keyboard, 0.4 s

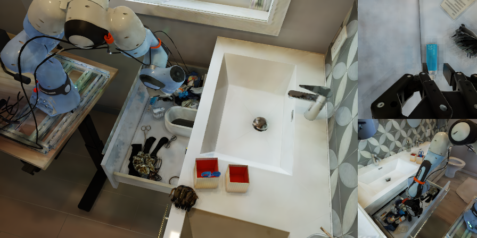R -111 1131 913, -32 87 38, 86 44 -27, 33. Camera 930, 0 82 57, 100 0 0

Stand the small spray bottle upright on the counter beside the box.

> a12 f31 w7
